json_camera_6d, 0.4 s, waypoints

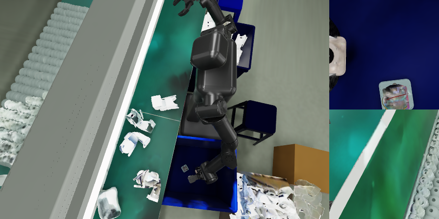R 74 -728 1260, -77 43 48, -34 -90 26, 94. L 291 538 1455, -3 28 96, -36 -90 25, 44. Camera 1602, 0 -30 -96
{"right": {"position": [0.074, -0.728, 1.260], "rotation": [-0.542, -0.032, -0.840, -0.344, -0.903, 0.257], "gripper": 0.094}, "left": {"position": [0.291, 0.538, 1.455], "rotation": [-0.933, 0.338, -0.124, -0.359, -0.898, 0.255], "gripper": 0.044}}

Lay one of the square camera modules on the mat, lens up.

{"right": {"position": [0.074, -0.728, 1.260], "rotation": [-0.542, -0.032, -0.840, -0.344, -0.903, 0.257], "gripper": 0.094}, "left": {"position": [0.186, 0.561, 1.330], "rotation": [-0.964, 0.023, -0.263, -0.083, -0.972, 0.220], "gripper": 0.000}}
